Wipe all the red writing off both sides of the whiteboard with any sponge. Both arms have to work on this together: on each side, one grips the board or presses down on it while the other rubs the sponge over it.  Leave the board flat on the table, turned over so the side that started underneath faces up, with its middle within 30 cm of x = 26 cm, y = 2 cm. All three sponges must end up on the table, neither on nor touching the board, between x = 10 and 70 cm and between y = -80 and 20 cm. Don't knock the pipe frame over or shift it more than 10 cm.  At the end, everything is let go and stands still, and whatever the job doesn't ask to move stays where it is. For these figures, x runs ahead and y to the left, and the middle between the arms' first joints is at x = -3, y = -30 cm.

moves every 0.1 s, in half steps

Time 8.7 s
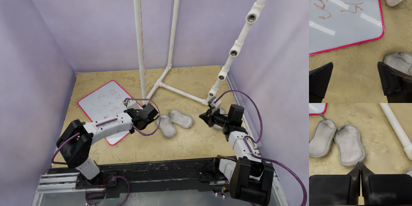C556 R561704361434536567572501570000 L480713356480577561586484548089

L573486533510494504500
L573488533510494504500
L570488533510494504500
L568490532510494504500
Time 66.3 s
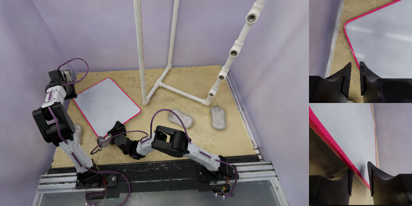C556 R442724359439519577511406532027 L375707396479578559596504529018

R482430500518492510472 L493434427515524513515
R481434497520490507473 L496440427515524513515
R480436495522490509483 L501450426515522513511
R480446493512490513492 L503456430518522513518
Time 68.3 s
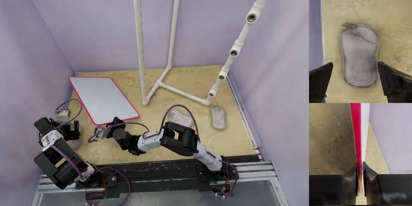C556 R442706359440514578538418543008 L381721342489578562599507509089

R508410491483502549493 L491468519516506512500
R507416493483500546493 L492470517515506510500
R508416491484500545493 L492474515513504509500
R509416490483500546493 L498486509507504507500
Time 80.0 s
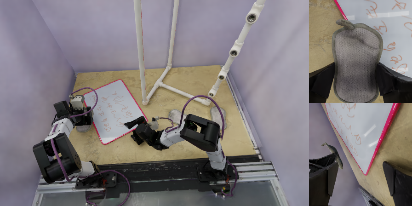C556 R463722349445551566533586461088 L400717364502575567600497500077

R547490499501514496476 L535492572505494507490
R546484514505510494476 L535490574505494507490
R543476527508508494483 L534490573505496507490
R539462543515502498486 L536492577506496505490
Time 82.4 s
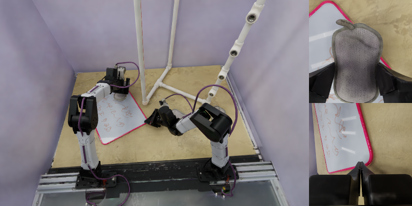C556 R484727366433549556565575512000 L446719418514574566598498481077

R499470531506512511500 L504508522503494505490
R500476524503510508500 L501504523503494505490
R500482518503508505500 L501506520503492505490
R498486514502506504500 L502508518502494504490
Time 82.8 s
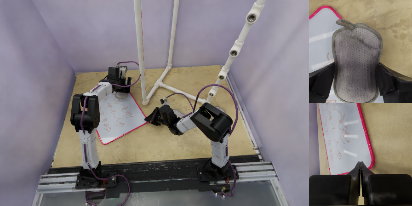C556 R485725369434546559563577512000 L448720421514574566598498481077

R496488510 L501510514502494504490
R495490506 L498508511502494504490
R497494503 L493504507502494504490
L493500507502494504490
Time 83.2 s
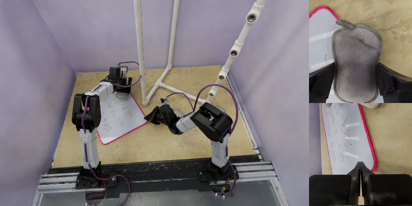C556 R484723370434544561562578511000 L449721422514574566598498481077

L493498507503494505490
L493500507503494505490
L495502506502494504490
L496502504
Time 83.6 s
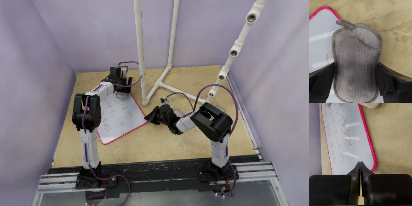C556 R484723370434544561562578511000 L448721422511574566599500483077

L496500504
L497498503
L500496503
L500496503
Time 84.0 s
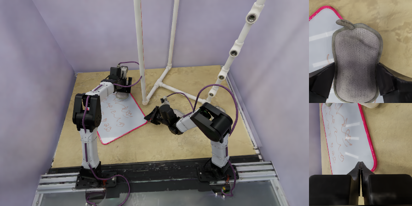C556 R484723370434544561562578511000 L448722422510574566599501484077

L501496501
L501496501
L501496501
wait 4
R488510492500502500500 L500500500
R475518486500506500500 L497502500
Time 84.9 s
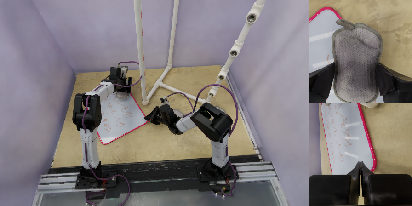C556 R484723370434545561562577511000 L448721423510574567599501484077

R477526487 L497506500
R480532490 L494508500
R494538497 L493510499
R499534504 L493512499
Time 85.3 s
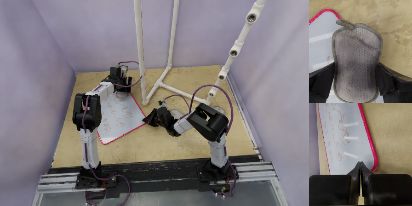C556 R482727368435546561563577510000 L448721423510573568599501484077

R497530503 L493516496499498501490
R499530501 L493518496
R507542493497502495500 L491522495
R515552486494502489500 L491526492
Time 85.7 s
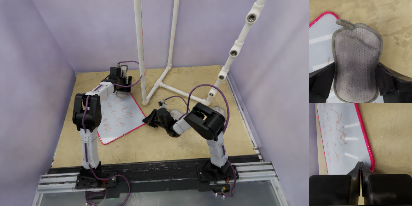C556 R481729369435545561563577510000 L448720424510572569599501484077

R528572477488502481500 L491538489
R539594468481502473500 L491550489494500500490
R539594468481502473500 L491560484490500502490
R539594468481502473500 L490566478486498501490
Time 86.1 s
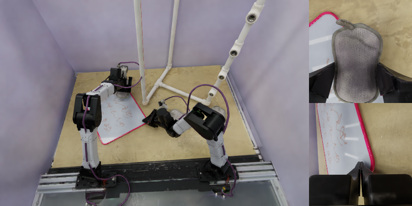C556 R481729369435545561563577510000 L448723424510571569599501484077

R538594470481502473500 L489562474485498502490
R538592470481502473500 L487554472485498502490
R538590470483502474500 L459548468486492504490
R538590470484500473500 L430544461486486504490
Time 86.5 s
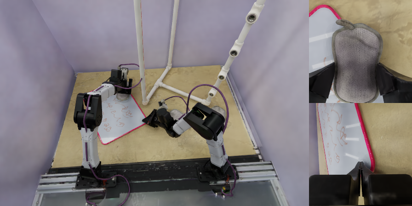C556 R481729369435544562562578510000 L448727423510574567599500485077

R538590470484500473500 L403546456486480504490
R539590468483500471500 L412530467489482503490
R539588468483500471500 L402518463490478505490
R539590468483500471500 L393520455488476505490
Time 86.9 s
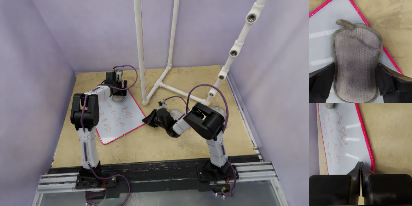C556 R481729369435544562562578510000 L439729422506574567600500491077

R539590468483500471500 L395520449488478505490
R539590468483500471500 L382520446488474505490
R539590468483500471500 L379520446488474505490
R539590468483500471500 L392520447486476504490
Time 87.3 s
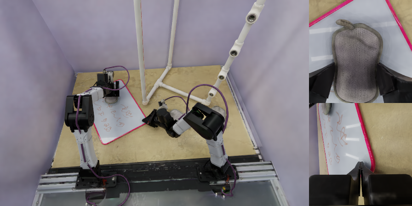C556 R481729369435544562562578510000 L425729419500573568600499501077

R539588468483500471500 L391520445486476504490
R539590468483500471500 L391520445486476504490
R539590468483500471500 L399520445486478504490
R539590468483500471500 L393520442486476504490
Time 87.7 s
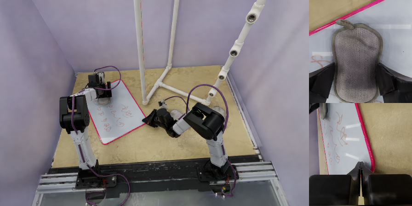C556 R481729369435544562562578510000 L412729417493574567599500511077

R539590468483500471500 L392520441487476502490
R539588468481500473500 L402520442487478502490
R539588468483500471500 L396522439487476502490
R539590468483500471500 L396522439486476501490
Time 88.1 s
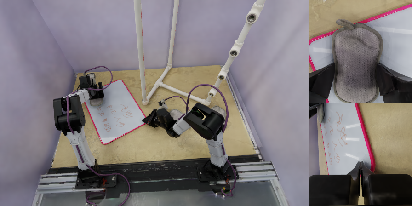C556 R481729369435544562562578510000 L399729414486573567598500521077

R539590468483500471500 L406522440486478501490
R539590468483500471500 L452522422484486499490
R539588468483500471500 L500524406484496497490
R539590468483500471500 L539524396486504495490
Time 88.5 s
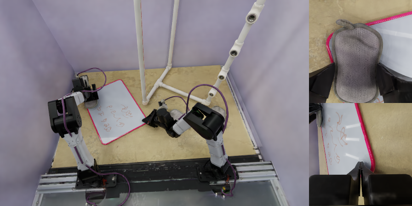C556 R481729369435544562562578510000 L392729408482573566596499527077

R539590468483500471500 L550524387483506495490
R539588468481500473500 L553524386484506497490
R541588467481500473500 L547524397486506498490
R541588467481500473500 L559524422486512498490
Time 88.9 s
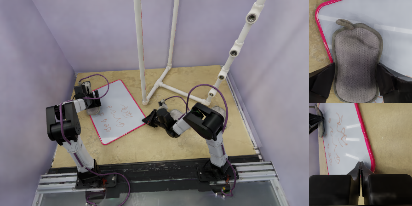C556 R481729369434543562562578511000 L399729396485574566597499524077

R541588467483500471500 L575522449486518498490
R541588467481500473500 L592522466487522496490
R541588467481500473500 L606522468489528498490
R541588467483500471500 L609522465489528498490
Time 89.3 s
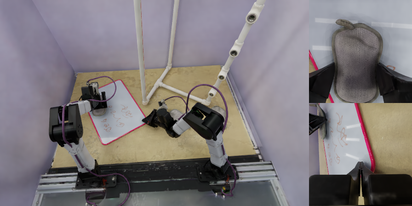C556 R481729369434543562561578511000 L411729396491574567599499514077

R541588467481500473500 L596522462487526496490
R541588467480500471500 L591522464487526496490
R541588467480500471500 L591522464486526498490
R541588467481500473500 L588522461487526499490
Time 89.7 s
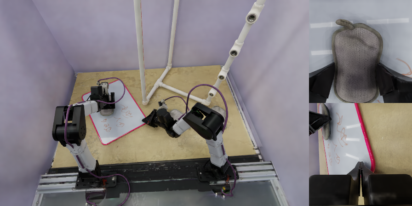C556 R481729369434543562561578511000 L425729396499574568600499502077

R541588467481500473500 L594522461487528499490
R541588467483500471500 L593522462487526499490
R541588467480500471500 L583522461487524499490
R541588467480500471500 L582522456487524499490
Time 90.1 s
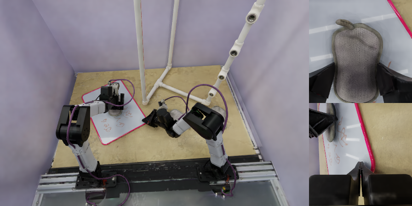C556 R481729369434543562561578511000 L439729395508574567599499489077

R541588467480500471500 L575522449487524502490
R541588467480500471500 L576522445487524502490
R541588467480500471500 L579522439487526502490
R541588467480500471500 L563522420487524502490
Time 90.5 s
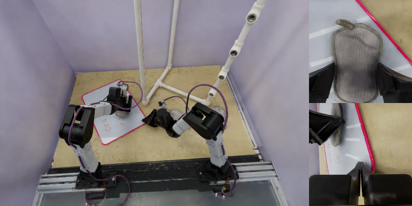C556 R481729369434543562561578511000 L452729392515574566598499478077

R541588467481500470500 L547522402486522504490
R541588467480500471500 L533522390486522504490
R541588467480500471500 L530522388488522505490
R541588467481500470500 L532522389488522505490
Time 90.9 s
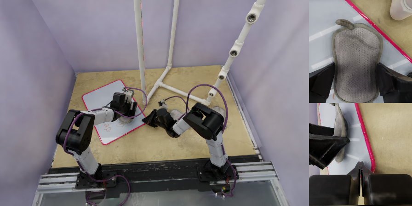C556 R481729369434543562561578511000 L459729381521574564595499469077

R541588467480500471500 L533522390489524503490
R541588467480500471500 L489522413489508506490
R541588467481500470500 L444522437491492508490
R541588467480500471500 L411522455491478510490
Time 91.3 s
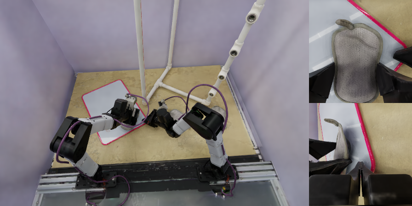C556 R481729369434543562561578511000 L461729371524574562593499464077

R541588467480500471500 L390522464492470509490
R541588467480500471500 L382522461491466508490
R541588467480500471500 L396522461491470508490
R541588467480500471500 L396522458491470508490
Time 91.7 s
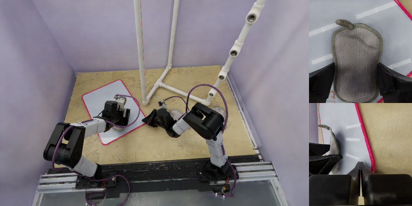C556 R481729369434543562561578511000 L447729370515574565597500477077

R541588467481500470500 L397522456489470506490
R541588467481500470500 L405522456489472506490
R541588467480500471500 L403522456489470506490
R541588467480500471500 L411522455488472505490
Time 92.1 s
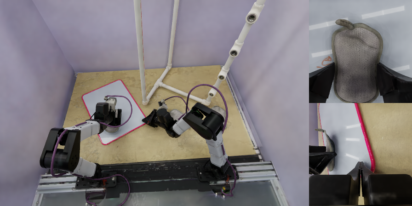C556 R481729369434543562561578511000 L435729368506574567600501491077

R541588467480500471500 L414522452488474505490
R541588467480500471500 L434522457488480505490
R541588467480500471500 L448522456487484502490
R541588467481500470500 L455522460487486502490
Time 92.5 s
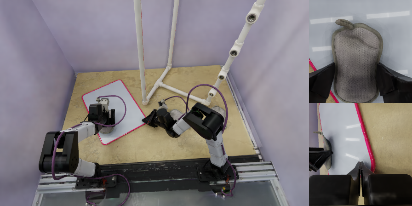C556 R481729369434543562561578511000 L426729367498574567600501501077

R541588467480500471500 L454522459487486502490
R541588467480500471500 L457524459487488502490
R541588467480500471500 L465524458487490502490
R541588467480500471500 L469524459487492502490
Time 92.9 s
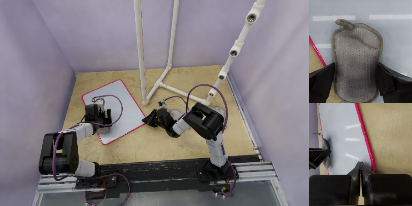C556 R481729369434543562561578511000 L421729366494574567600501508077

R541588467481500470500 L471524461487492502490
R541588467481500470500 L471522461487492502490
R541588467480500471500 L471522461487492502490
R541588467480500471500 L478522462487494502490
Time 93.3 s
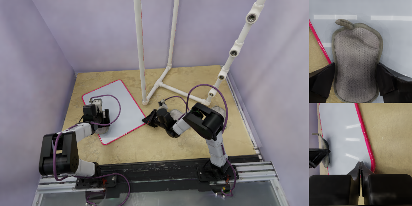C556 R481729369434543562561578511000 L418729365492574567599501511077

R541588467480500471500 L484524461487498502490
R541588467480500471500 L491524462487498502490
R541588467480500471500 L491524462489500501490
R541588467481500470500 L492522464489500501490
R541588467480500471500 L491522465489500501490
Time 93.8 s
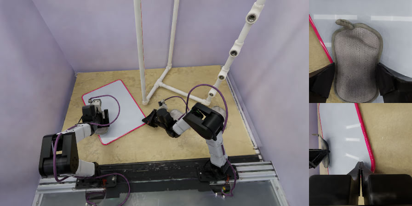C556 R481729369434543562561578511000 L418729365492574567599500511077

R541588467480500471500 L491522465487498502490
R541588467480500471500 L490522469487498502490
R541588467480500471500 L490524469486496501490
R541588467481500470500 L490522472486496501490
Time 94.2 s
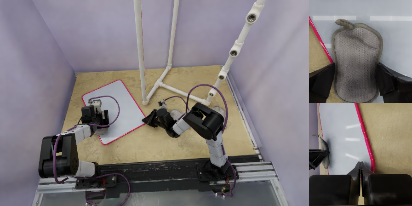C556 R481729369434543562561578511000 L418729364494573568600500509077

R541588467480500471500 L490522472486494504490
R541588467480500471500 L490522472486494504490
R541588467480500471500 L490524472486494504490
R526554477489500482500 L503488503501500499490
R511520488495500493500 L515454532515504495490
R496486499504500504500 L495434514515504495490
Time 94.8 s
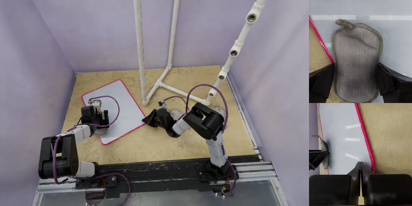C556 R481729369434543562561578511000 L418728363494574567600500510077

R481454507511500515500 L472418502515504498490
R486450504509500514500 L450420490517506499490
R489446501509500514500 L444434485517510499490
R489444501509500511500 L464456492514516499490
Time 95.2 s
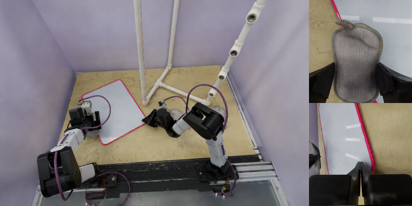C556 R481729369434543562561578511000 L407721357489573568599500515077

R498432493509500511500 L468470488511518499490
R508420485509500511500 L469476483511522499490
R509416484508498512500 L471476487511520499490
R513414479508498512521 L464476486513520501490
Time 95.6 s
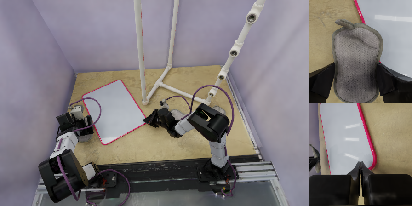C556 R483725367435544562562578510001 L399721350490574567599500515077

R516418476508498509521 L462478485514522502490
R516434476506498508518 L468478490514520502490
R520432475505498507525 L464490489516520503490
R521432473505500507524 L467504492516522503490
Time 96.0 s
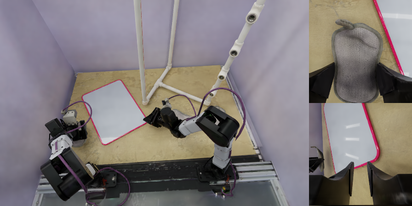C556 R486720364435545562563577510035 L391722343491574567599500514077

R520440475505498507518 L472506499516520503490
R509446484506498508500 L485510514514518502490
R498458493508498509500 L499506534517520505490
R497468495506498508500 L500498543519518506490
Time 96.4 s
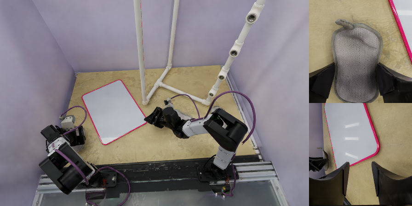C556 R489716362436545562563577509044 L389728338494575565599499511077

R494466495508498509500 L495492541519514506490
R493466496508498509500 L494482543519512506514
R491464498508498509500 L494476543519510506514
R492464500508500509500 L495476541520510505513
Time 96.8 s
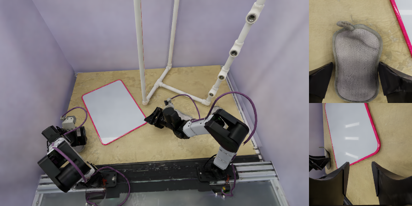C556 R489715361435544562563577510044 L389729339494575566600500510088

R493472502506500508500 L497476540519510503500
R496484502505500507500 L498478538517510502500
R499496501 L498476538516510503500
L496478534514510502500
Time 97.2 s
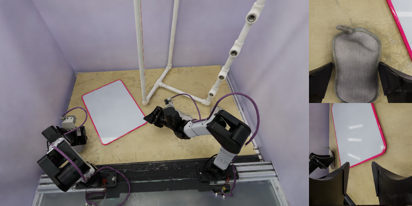C556 R488712361433540563560579513044 L389729340495573568600499508089

R499504501 L497466527510508504500
R499504501 L495456517507504504500
R500506500 L494442510
R500506500 L499438501500500503500
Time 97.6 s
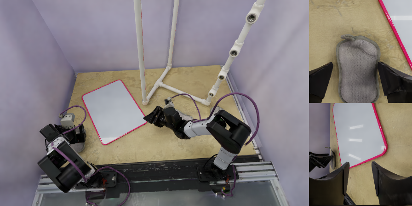C556 R488711361433540563559579513044 L388724343495570572600501507089

R500506500 L503442497
R500506500 L505462494
R500506500 L509474490493500496500
R500506500 L509478490493500496500
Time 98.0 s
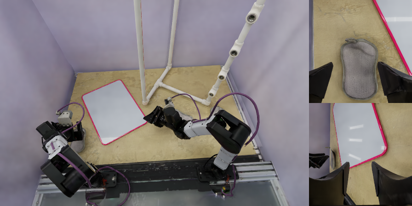C556 R488711361433540563559579513044 L388718343495570571600500507089

R500506500 L508474491494500497500
R500506500 L503468494
R501506501 L503468494
R500506500 L503470494
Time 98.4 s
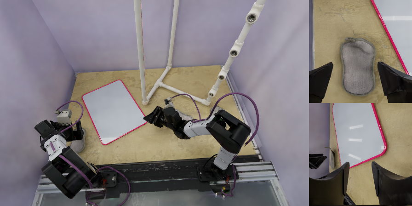C556 R488712361433540563560579513044 L388716342496571571600500507089

L503472494
L503476494
L501482496
L503486497
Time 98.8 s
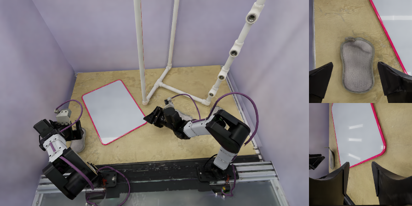C556 R488712361433541563560579512044 L388714342496571570600499506089

L501486499
L501484499
L501484499
L499486499
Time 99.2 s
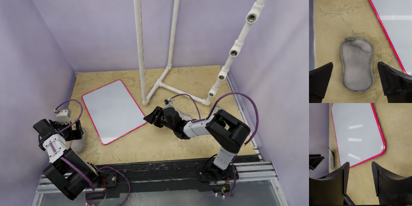C556 R488712361433541563560579512044 L389713342496571570600499506089

L499492499
hold
hold
hold
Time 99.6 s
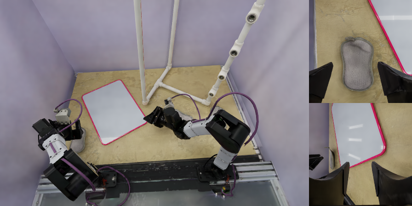C556 R488712361433541563560579512044 L389712342496571570600500506089

hold
hold
hold
hold
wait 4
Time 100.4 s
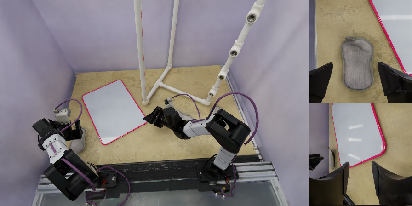C556 R488712361433541563560579512044 L388712342496571570600500506089

hold
hold
hold
hold
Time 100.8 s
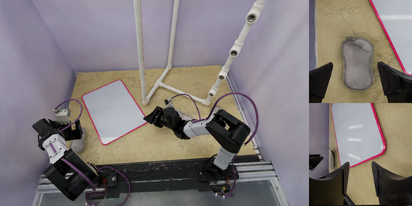C556 R488712361433541563560579512044 L388712342495571570600500506089

hold
hold
hold
hold
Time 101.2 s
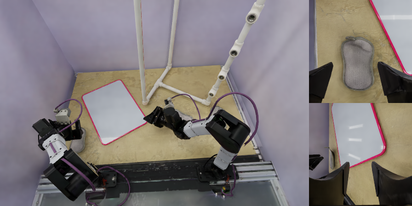C556 R488712361433541563560579512044 L388712342495571570600500506089

done
